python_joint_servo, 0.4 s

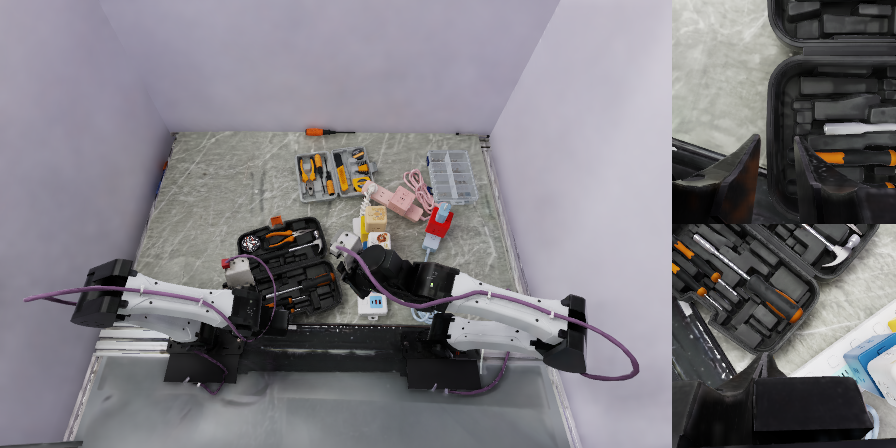R joints 70 51 45 -30 9 6, 116 -50 186, 41 69 -59, 86 -51 1, 0. L joints -89 69 37 -76 -44 -114, 95 196 72, 69 23 -69, 30 -95 -1, 26. Camera -192 -40 976, 50 1 -87, 2 -100 0
right.servo_j([1.214, 0.897, 0.780, -0.527, 0.151, 0.105])
right.gripper.move(0.000)
left.servo_j([-1.556, 1.206, 0.637, -1.322, -0.765, -1.990])
left.gripper.move(0.026)

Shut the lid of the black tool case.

right.servo_j([1.258, 0.954, 0.753, -0.431, 0.202, 0.145])
left.servo_j([-1.556, 1.206, 0.636, -1.322, -0.770, -1.993])
